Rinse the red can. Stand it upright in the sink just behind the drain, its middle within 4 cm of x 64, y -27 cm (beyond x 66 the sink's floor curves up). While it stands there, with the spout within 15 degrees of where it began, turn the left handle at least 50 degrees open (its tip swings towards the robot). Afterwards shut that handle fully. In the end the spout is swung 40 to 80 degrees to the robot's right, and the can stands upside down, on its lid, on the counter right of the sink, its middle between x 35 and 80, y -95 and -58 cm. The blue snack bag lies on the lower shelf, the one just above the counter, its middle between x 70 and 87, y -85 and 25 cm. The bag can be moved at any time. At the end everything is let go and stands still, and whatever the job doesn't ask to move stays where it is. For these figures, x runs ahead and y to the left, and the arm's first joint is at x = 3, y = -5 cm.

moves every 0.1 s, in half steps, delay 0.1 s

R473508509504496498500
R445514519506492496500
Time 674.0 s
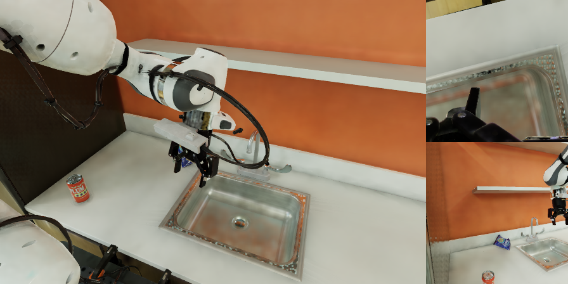C534 R481623377481597482418495557088e424510303

R420522528510490495500
R404522531512490495500
R398520528514492495500
R400518526516492495500
R402518527516492493500
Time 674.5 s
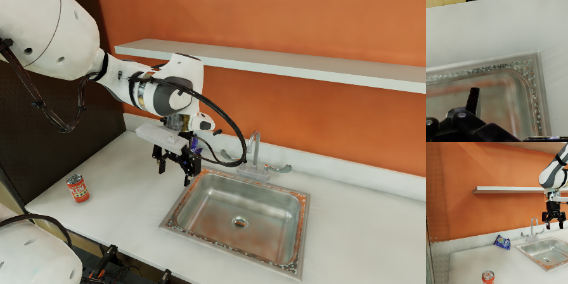C534 R468627382485597483413495550088e422509301

R402518527518492493500
R402518525516494495500
R402518525516494495500
R404518525516494495500
R406518527516492495500
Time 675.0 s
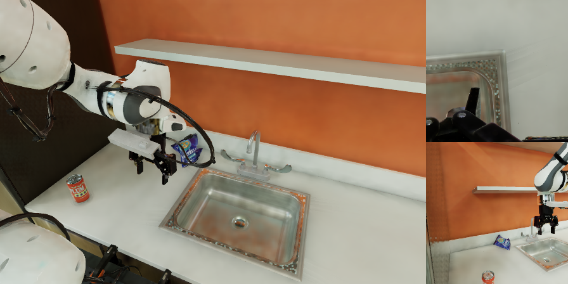C534 R449632389489599490409494541088e418510297

R404518527516492495500
R404518527516492495500
R406518525516494495500
R406518525516494495500
R406518525516494495500
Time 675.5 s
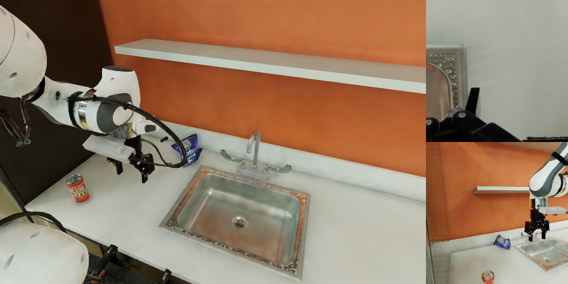C534 R432637394493600497406495533088e416510296

R408518525514494497500
R408520527514492497500
R408522529514492497500
R408526529512492497500
R406528531512492497500
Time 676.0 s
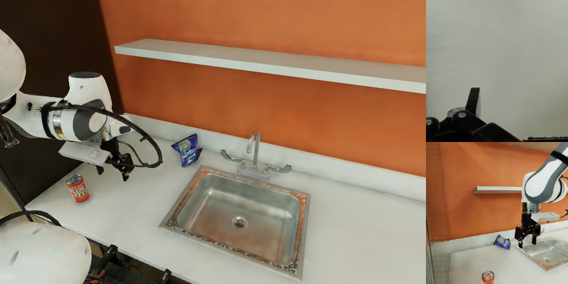C534 R417640399497600504404496526088e415510297

R406530531512492497500
R408530531512494497500
R408528533512492497500
R408528535512492497500
R410526537512490497500
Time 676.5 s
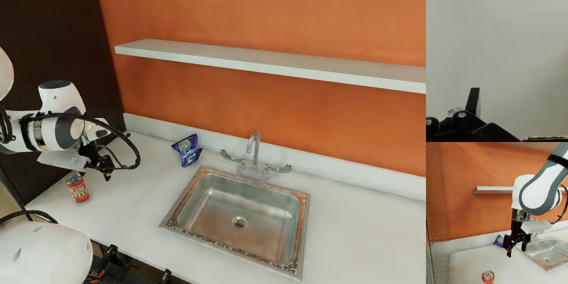C534 R398645404499599513402497518088e413510305

R408526539510490497500
R408526541510490497500
R412524541510492497500
R434520534508494498500
R446518533506496498500
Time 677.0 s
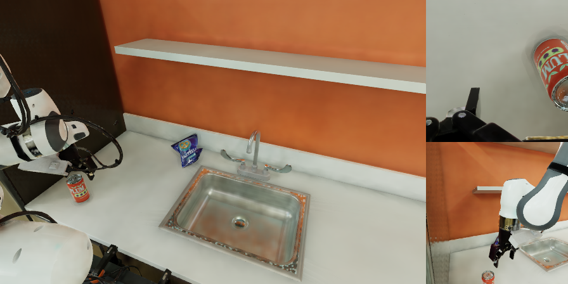C534 R383649408501598518401499511088e411510313

R456514532506496498500
R458512530506498500500
R460510526506498500500
R467508522
R473506520504498500500
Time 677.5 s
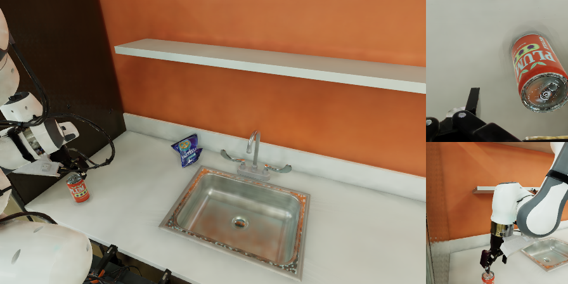C534 R375651411502598521400500507088e411512320

R477506521
R477504519504500500500
R477504519504500500500
R477504517
R481502513
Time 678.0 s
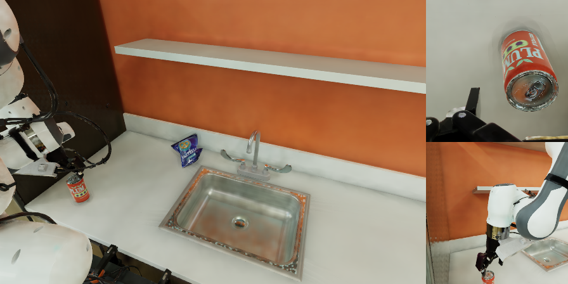C534 R371652413502597523400501506088e412512324

R487502511
R491500510
R494498508
R494498508
R494498508
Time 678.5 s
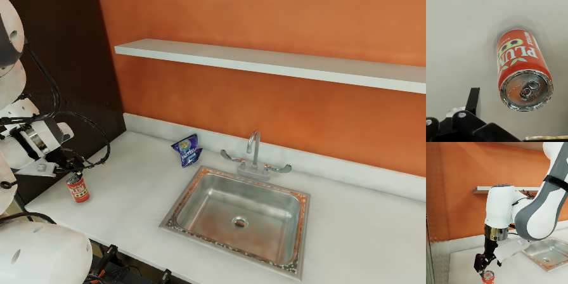C534 R370653414502597523400501506088e412513326

R494498506
R496500504
hold
hold
hold
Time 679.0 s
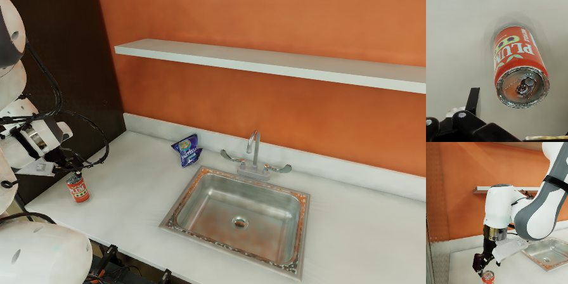C534 R369653414502597523400500506088e412513327

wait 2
R504524506
R503544512502498500500
R505560514
R503552512
R499548512
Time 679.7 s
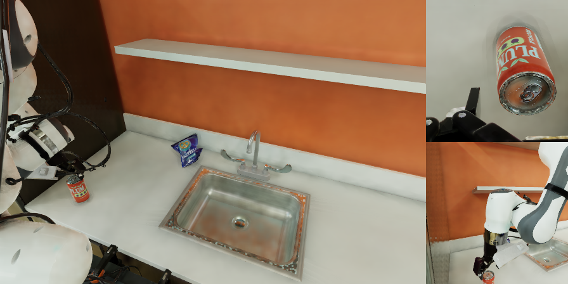C534 R370659415502597525400501505088e413515332

R495538514
R493532512
R493528510
R495526510
R498524508
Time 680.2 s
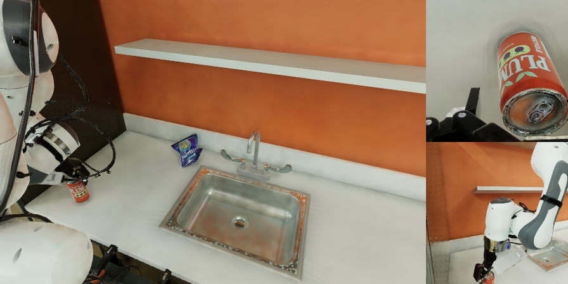C534 R370665417502597524400500506088e414518340

R498522508
R498520508
R498518508
R498512506
R498506504
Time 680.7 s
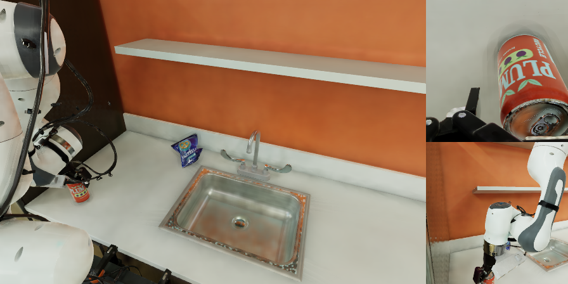C534 R370668418501597524400500506088e414520344

R498502504
hold
hold
hold
hold
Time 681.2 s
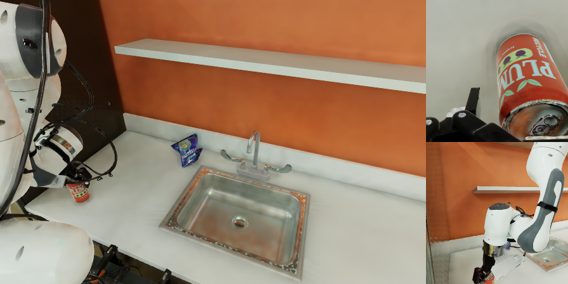C534 R370669418501597524400500506088e414521344

hold
hold
hold
R500500500500500500460
R500500498500500500460
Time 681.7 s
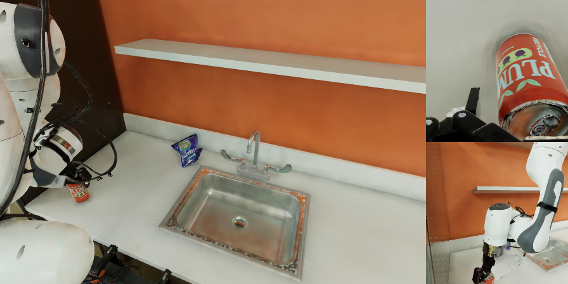C534 R370669418502597524400500506086e413521344

R500500498500500500460
R500500498500500500460
R500500498500500500460
R500500498500500500460
R500500498500500500460
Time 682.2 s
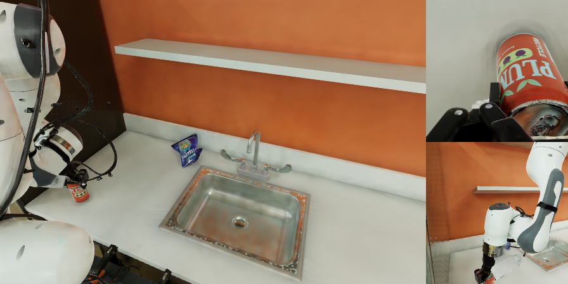C534 R370669418501597524400500506057e413521344

R500500498500500500460
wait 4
R512458495500512500490
R527416491500522500490
R556412493500526500490
R591418493500522494490
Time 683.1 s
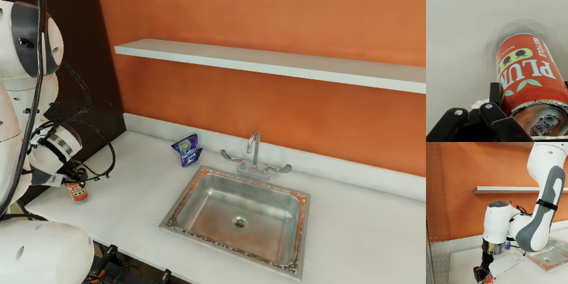C534 R370665419500597523401497513057e414519342

R607440488500518492490
R615464484498514492490
R613478486498514494490
R613486488498512496490
R587486493498508496490
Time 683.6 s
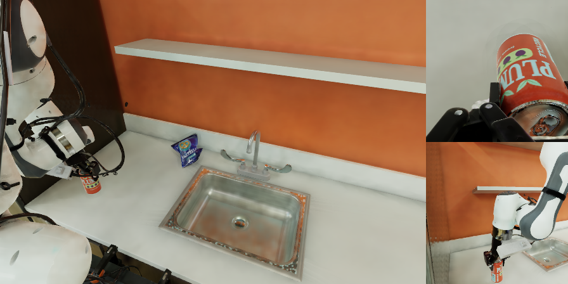C534 R386658419505597524403499525057e416514331

R584486497500508498490
R586486499500510498490
R596486499502510500490
R580484499502508500490
R582484499502508500490
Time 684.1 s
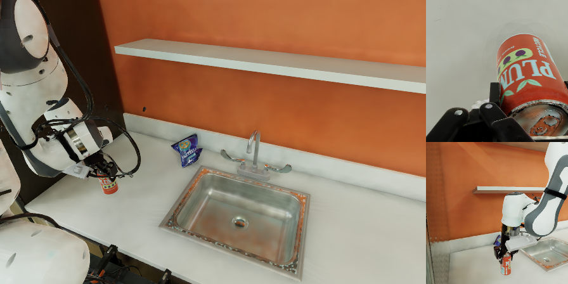C534 R402658419508597522406500533057e419514329

R584484497500508500490
R594484499500510500490
R578486498502508500490
R582486499502508498490
R584488497502508498490
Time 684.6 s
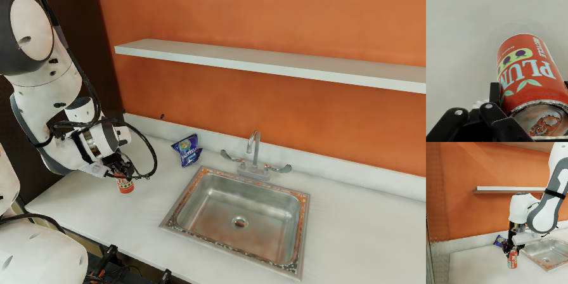C534 R418658420509597522409500541057e422513328

R594486499500510498490
R578486498500506500490
R580486501500506500490
R584488503502508500490
R596488505502510500490
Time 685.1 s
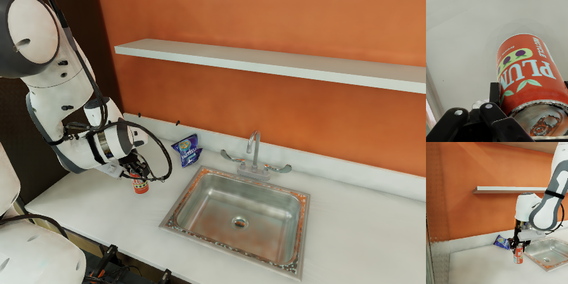C534 R431658420511597521412500547057e424513328

R578488506502508500490
R580490509500508500490
R584492511500508500490
R594494511500510500490
R578496510500506502490
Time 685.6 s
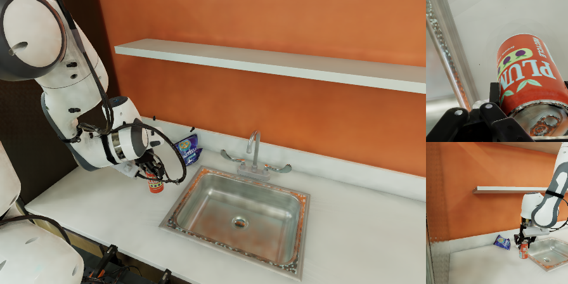C534 R446657420514597521416500554057e427514328

R582500511498506502490
R585500513498508502490
R595500513498510502490
R579500513498508500490
R582502511498508502490
